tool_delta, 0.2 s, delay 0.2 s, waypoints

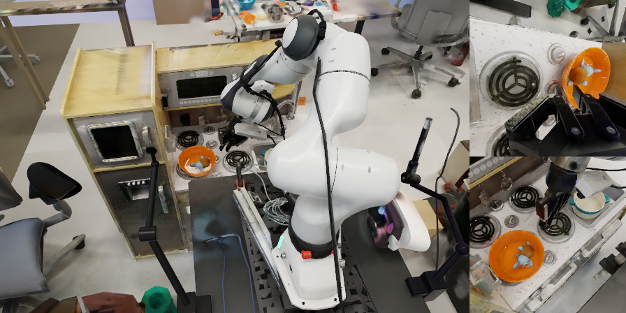R -42 997 956, -45 88 -15, -85 -48 -24, 25. Camera 1169, 0 74 67, 100 0 0

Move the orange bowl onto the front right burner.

R484509509495496499501
